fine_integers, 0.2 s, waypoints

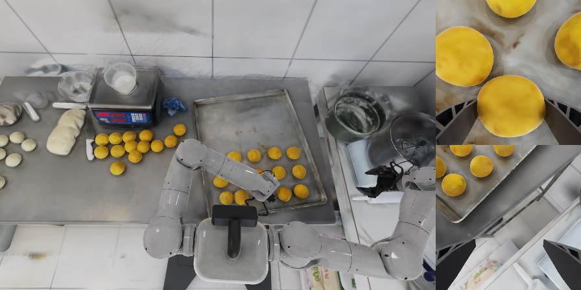R 284 -607 155, 27 34 -90, 79 -61 0, 89. L 245 -166 23, 15 -14 -98, -67 -75 0, 76. Camera -14 49 1135, 41 1 -91, 5 -100 1
28403,-60720,15504,-25894,-12737,-5974,8850,24526,-16603,2277,28534,-10888,2941,7637

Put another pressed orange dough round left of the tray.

28385,-60750,15500,-25907,-12721,-5970,8968,24539,-16642,2957,28535,-10906,2981,7392
